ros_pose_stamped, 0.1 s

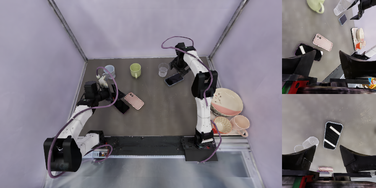R 502 -221 87, 27 -16 -95, -80 -59 -13, 90. L 276 188 153, 62 -62 -48, -29 -75 59, 87. Camera -110 17 857, 48 4 -87, 1 -100 -4
right_pose: {position: {x: 0.5022, y: -0.2205, z: 0.0874}, orientation: {x: 0.878, y: -0.451, z: 0.158, w: 0.010}}
right_gripper: {position: 0.0902}
left_pose: {position: {x: 0.2762, y: 0.1878, z: 0.1534}, orientation: {x: 0.860, y: -0.021, z: 0.368, w: 0.352}}
left_gripper: {position: 0.0868}

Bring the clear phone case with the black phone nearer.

right_pose: {position: {x: 0.4970, y: -0.2329, z: 0.0642}, orientation: {x: 0.864, y: -0.487, z: 0.121, w: 0.050}}
right_gripper: {position: 0.0906}
left_pose: {position: {x: 0.2744, y: 0.1765, z: 0.1696}, orientation: {x: 0.833, y: -0.071, z: 0.396, w: 0.379}}
left_gripper: {position: 0.0881}
